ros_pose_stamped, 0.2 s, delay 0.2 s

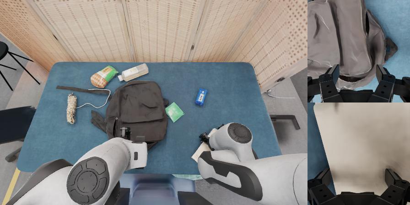R 347 -285 11, -4 -7 -100, -75 -66 8, 85. L 332 110 197, 31 1 -95, -95 -3 -31, 60. Camera 264 -2 764, 40 3 -91, 5 -100 -1
right_pose: {position: {x: 0.3468, y: -0.2846, z: 0.0107}, orientation: {x: 0.911, y: -0.410, z: -0.007, w: 0.040}}
right_gripper: {position: 0.0850}
left_pose: {position: {x: 0.3319, y: 0.1100, z: 0.1975}, orientation: {x: -0.711, y: 0.686, z: -0.110, w: 0.112}}
left_gripper: {position: 0.0600}

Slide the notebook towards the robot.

right_pose: {position: {x: 0.2826, y: -0.3134, z: 0.0040}, orientation: {x: 0.910, y: -0.413, z: -0.015, w: 0.038}}
left_pose: {position: {x: 0.3321, y: 0.1105, z: 0.1982}, orientation: {x: -0.710, y: 0.686, z: -0.110, w: 0.113}}
